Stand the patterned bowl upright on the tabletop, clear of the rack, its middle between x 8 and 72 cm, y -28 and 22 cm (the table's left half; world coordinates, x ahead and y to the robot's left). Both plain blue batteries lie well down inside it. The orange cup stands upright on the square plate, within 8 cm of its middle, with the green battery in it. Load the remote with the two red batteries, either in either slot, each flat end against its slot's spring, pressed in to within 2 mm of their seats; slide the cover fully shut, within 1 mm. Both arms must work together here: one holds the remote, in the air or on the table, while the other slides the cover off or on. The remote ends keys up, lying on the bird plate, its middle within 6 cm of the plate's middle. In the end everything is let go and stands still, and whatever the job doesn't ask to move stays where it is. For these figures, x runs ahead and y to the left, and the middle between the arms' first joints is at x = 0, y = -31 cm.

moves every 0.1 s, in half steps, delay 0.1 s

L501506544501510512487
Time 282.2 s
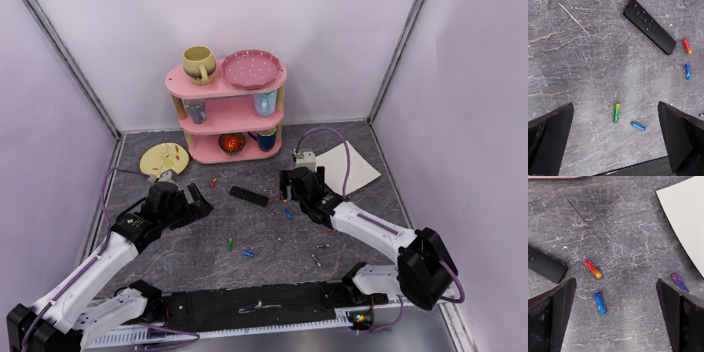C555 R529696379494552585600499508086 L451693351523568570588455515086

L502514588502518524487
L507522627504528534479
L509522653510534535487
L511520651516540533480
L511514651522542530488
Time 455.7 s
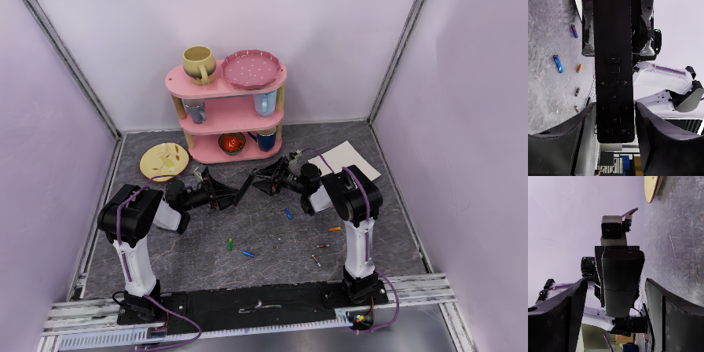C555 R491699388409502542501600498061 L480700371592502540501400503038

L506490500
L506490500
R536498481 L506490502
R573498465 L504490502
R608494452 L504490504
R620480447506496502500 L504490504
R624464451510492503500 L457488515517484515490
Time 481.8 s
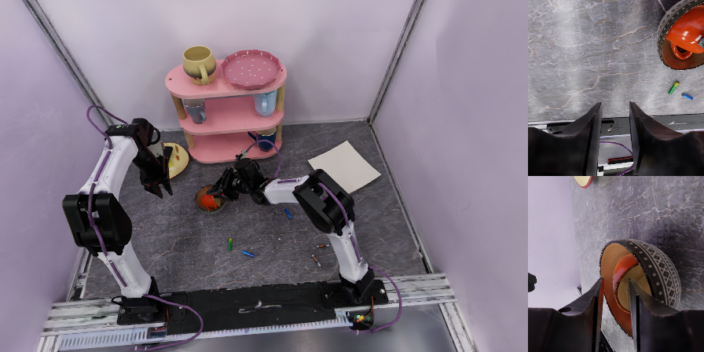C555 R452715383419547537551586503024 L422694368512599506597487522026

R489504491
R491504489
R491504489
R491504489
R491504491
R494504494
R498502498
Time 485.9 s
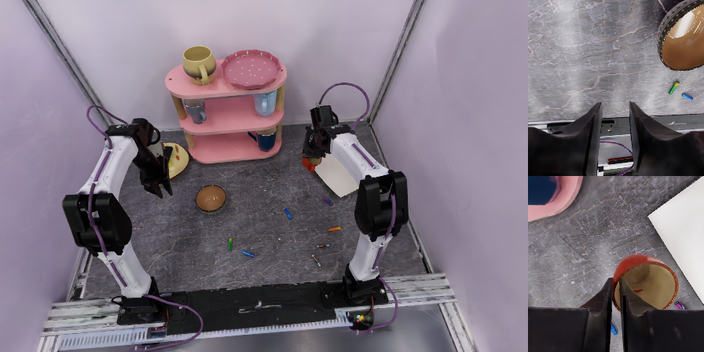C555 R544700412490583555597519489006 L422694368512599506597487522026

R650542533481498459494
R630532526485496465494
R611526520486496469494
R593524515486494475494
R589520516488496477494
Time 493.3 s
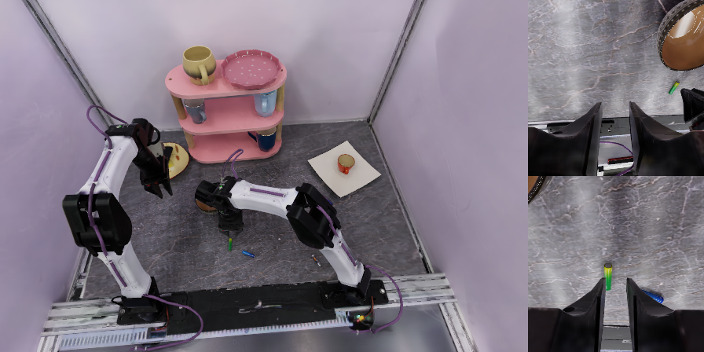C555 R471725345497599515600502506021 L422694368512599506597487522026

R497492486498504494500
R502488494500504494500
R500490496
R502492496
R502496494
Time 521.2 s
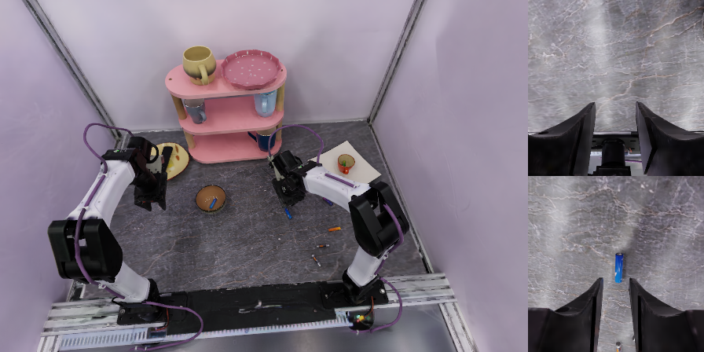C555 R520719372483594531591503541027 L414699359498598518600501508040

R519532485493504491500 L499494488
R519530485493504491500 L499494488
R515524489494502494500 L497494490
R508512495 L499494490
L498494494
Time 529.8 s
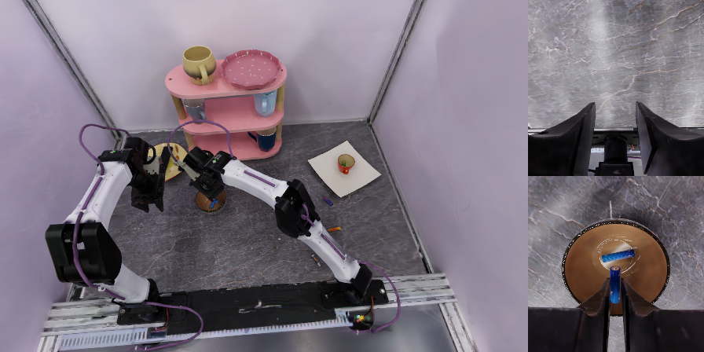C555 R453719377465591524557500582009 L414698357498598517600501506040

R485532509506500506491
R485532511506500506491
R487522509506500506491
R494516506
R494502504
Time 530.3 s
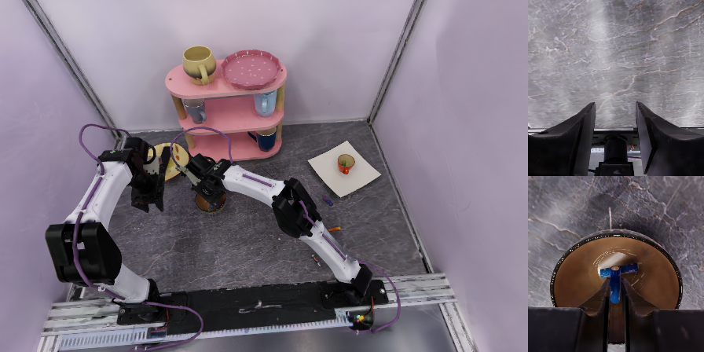C555 R452726378464590525557500582009 L414698357498598517600501506040

R494492506
R494488506504500502514
R496490504502500502508
R498492502502500500507
R498492502
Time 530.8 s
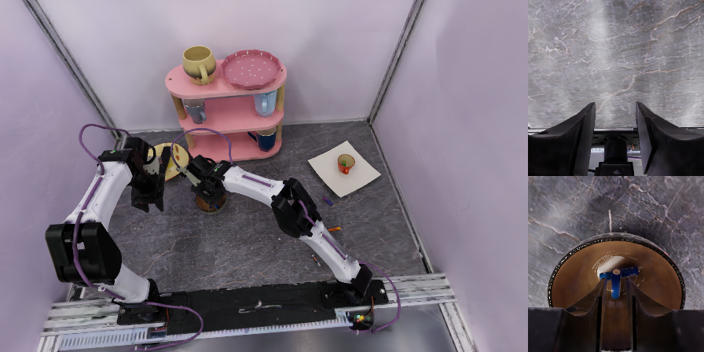C555 R452726378463589526557500582018 L414698357498598517600501506040

R498492502
R498492502
R498492502
R498492502
R498494502
hold
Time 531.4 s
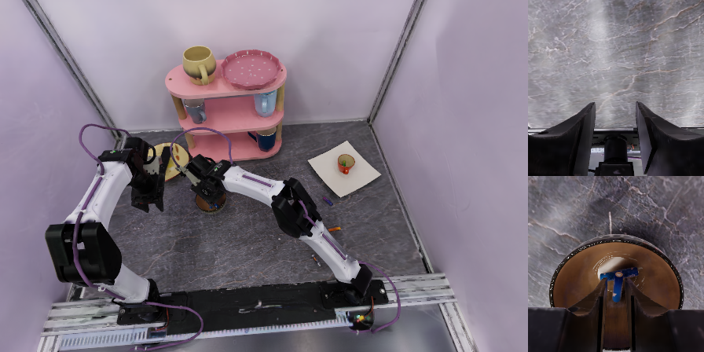C555 R451724378462589526557500582017 L414698357498598517600501506040

hold
R504504498
R504504498
R504504498
R502504498
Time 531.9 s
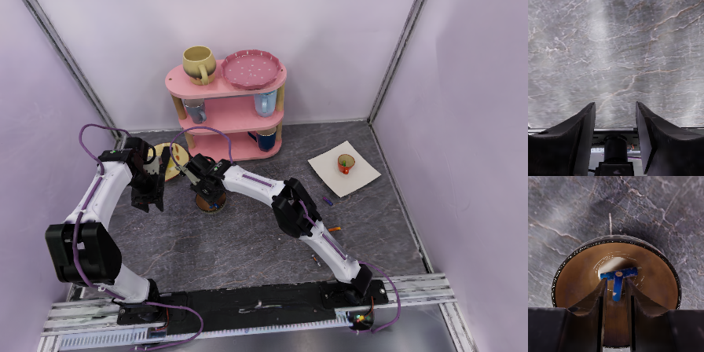C555 R451724378462589526557500582017 L414698357498598517600501506040

R502506498
R502506498
R502506500
R502506500
R502504498
R502504498
R502504498
R502506500
R502504498
R502504498
R500504498
R502504500
R502504500
R502504500
R500504498
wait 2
R502470500
R504438498
R504406498
R500382500
R532396506502506502500
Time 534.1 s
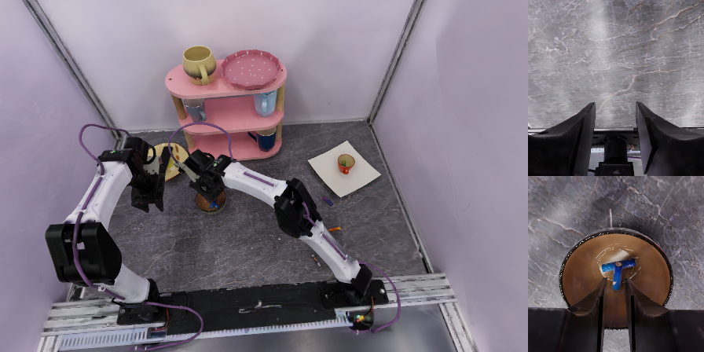C555 R451712379460587528557500582017 L414698357498598517600501506040

R568432507496512496500
R614480510491520489506
R636486526493526491506
R642480538498532498509
R627468551506532506505
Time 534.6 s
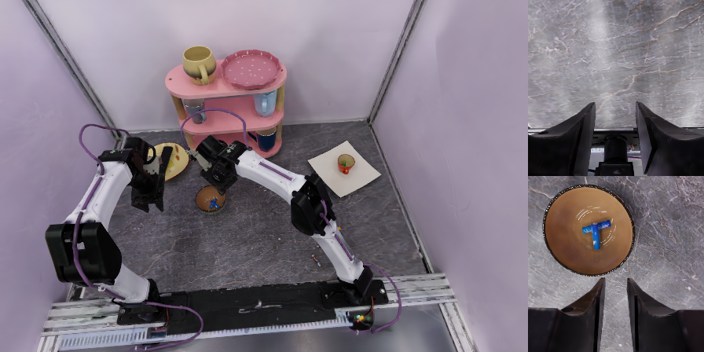C555 R471706380469591527565500576024 L414698357498598517600501506040

R615468552509532511508
R611474550507530509505
R613482550508530507508
R615484550506530504505
R619486549506530504507
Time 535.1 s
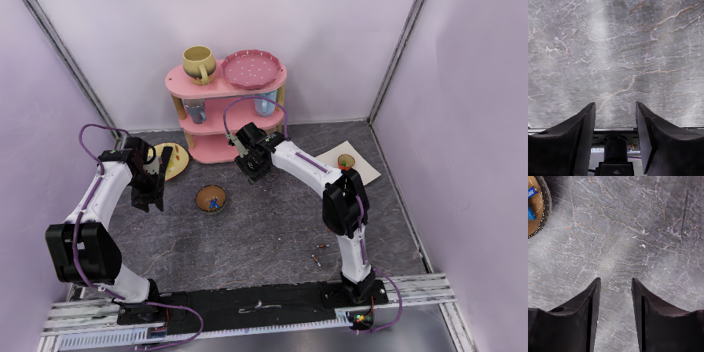C555 R497701388473590535579500562035 L414698357498598517600501506040

R619486547504530504500
R578488534504520504500
R535492521504508504500
R499498510
R484506501
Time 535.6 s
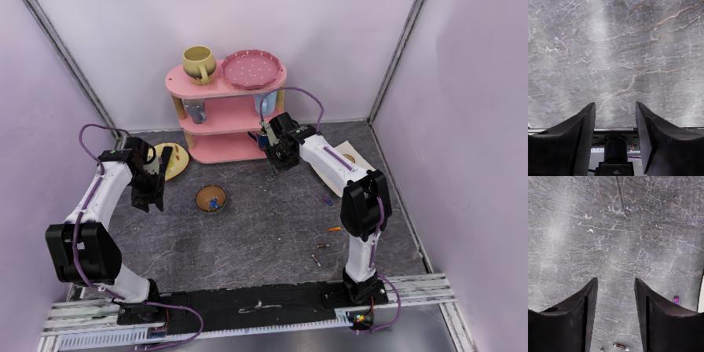C555 R515698394478589540588500548038 L414698357498598517600501506040

R484506501
R484504501
R486502501
R488504499
R492504499
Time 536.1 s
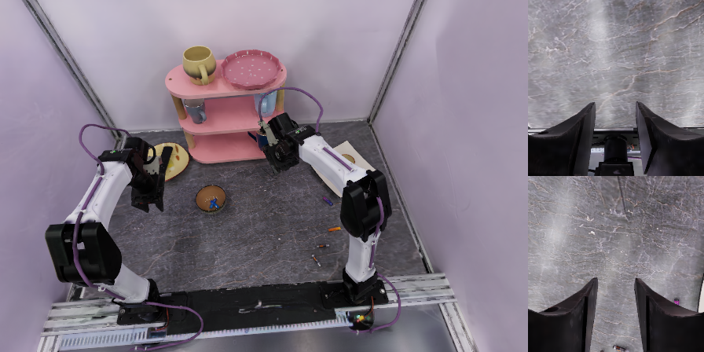C555 R513698394477588541587500550038 L414698357498598517600501506040

R496506500
R498506500
R500506500
R500506500
R500506500
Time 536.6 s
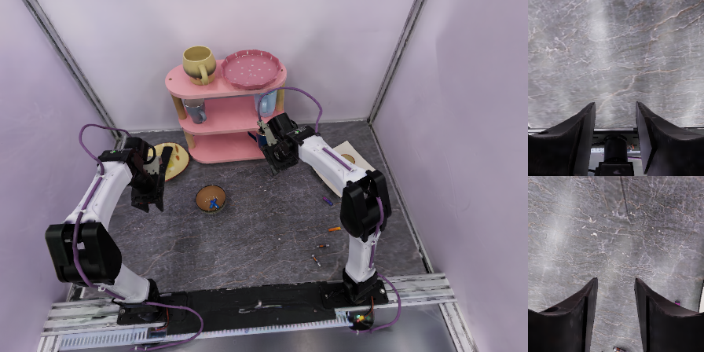C555 R513698394476588541587500550038 L414698357498598517600501506040

R500506500
R502506500
R500506500
R500504500
R500504500
R500504500
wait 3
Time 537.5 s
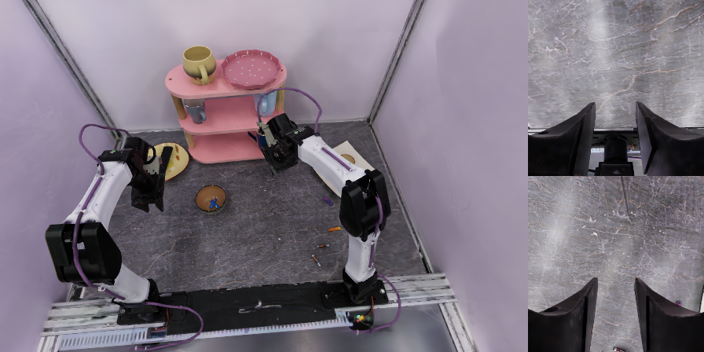C555 R513699394476588540586500550038 L414698357498598517600501506040

hold
hold
hold
hold
hold
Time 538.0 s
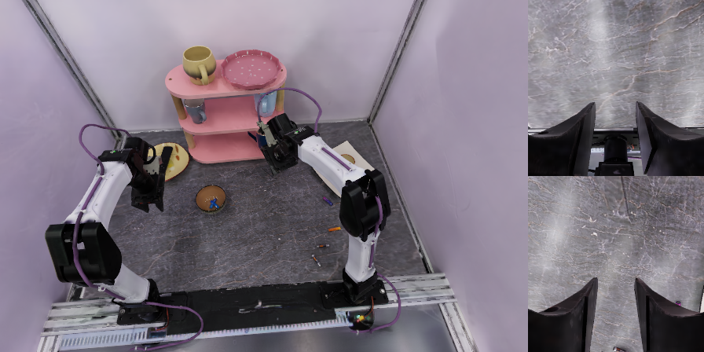C555 R513699394476588540586500550038 L414698357498598517600501506040

hold
hold
hold
hold
hold
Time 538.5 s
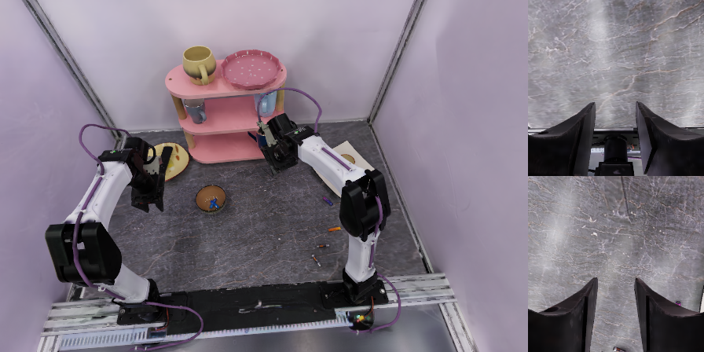C555 R513699394476588540586500550038 L414698357498598517600501506040

hold
hold
hold
hold
hold
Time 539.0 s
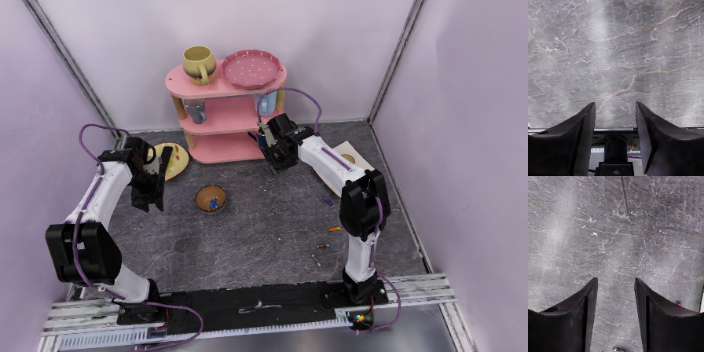C555 R513699394476588540586500550038 L414698357498598517600501506040

done
